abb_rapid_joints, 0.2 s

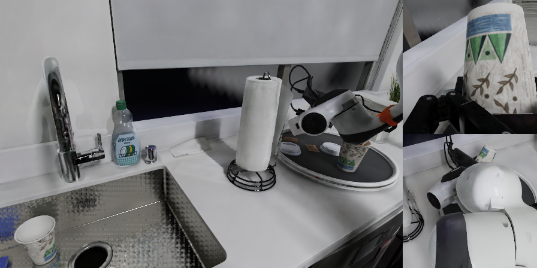R joints -23 43 17 -93 -126 127 -33, 796 -251 127, 63 -74 -24, -78 -60 -19, 78. Camera 134 561 449, 83 -35 -42, -37 -93 5
MoveAbsJ [-23.3,43.0,17.4,-93.4,-125.5,126.6,-32.7], vmax, fine, tool0;
g_MoveTo 78.1;

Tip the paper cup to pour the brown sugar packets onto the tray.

MoveAbsJ [-24.7,35.3,18.6,-97.9,-122.0,128.8,-27.8], vmax, fine, tool0;
g_MoveTo 77.7;
